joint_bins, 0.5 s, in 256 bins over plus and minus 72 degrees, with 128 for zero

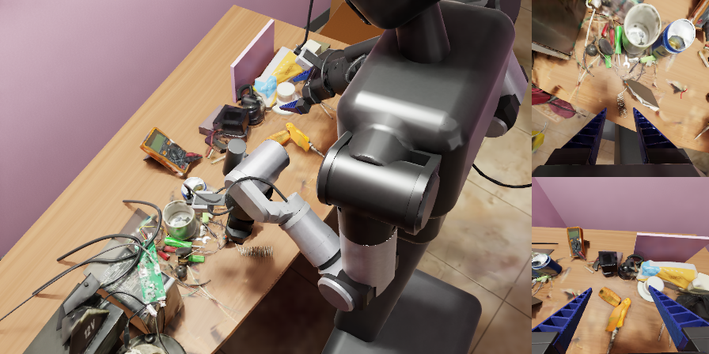R joints 25 -12 7 -135 -12 48 -94, 338 -225 179, 80 11 -58, 14 -99 0, 103. L joints 1 2 -12 -130 -4 108 59, 264 174 132, 23 2 -97, 33 -94 6, 50. Camera -73 654 1218, 27 -49 -83, -88 -48 0

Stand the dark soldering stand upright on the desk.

128 128 128 128 128 128 128 255 130 132 113 145 129 123 97 123
